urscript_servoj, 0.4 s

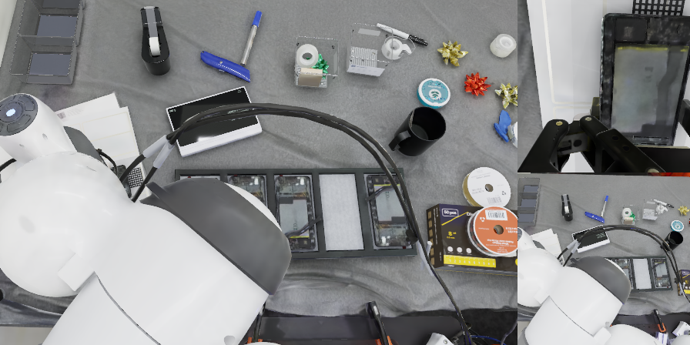R joints 58 46 -11 -103 12 148 113, 437 473 21, 1 0 -100, 96 28 1, 76. Camera 154 182 899, 35 -7 -93, -1 -100 7
servoj([1.0074, 0.7972, -0.1834, -1.8007, 0.2025, 2.5848, 1.9652])
rq_move(36)

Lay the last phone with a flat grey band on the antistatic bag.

servoj([1.0048, 0.7932, -0.1828, -1.8014, 0.2044, 2.5698, 1.9608])
rq_move(150)
